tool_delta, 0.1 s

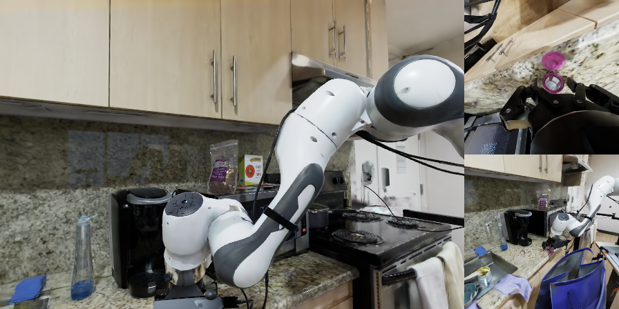R -115 371 598, -8 88 46, -99 0 -17, 74. Camera 395, 0 -4 100, 100 1 0

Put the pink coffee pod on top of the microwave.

R500500500500500500496
